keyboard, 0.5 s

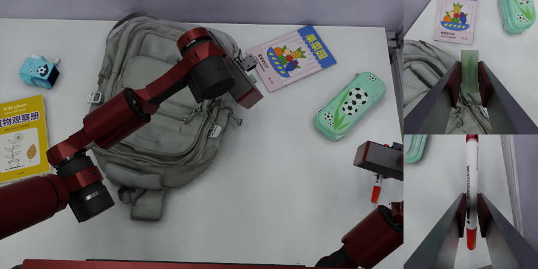R 412 896 241, 11 98 15, 94 -5 -34, 14. L 97 830 434, 38 90 21, 53 -2 -85, 20. Camera 969, 0 94 35, 100 0 0

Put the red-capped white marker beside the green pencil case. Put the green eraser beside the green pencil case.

R> x5 L> d97 f59 s9 i6 e3 j1 x6
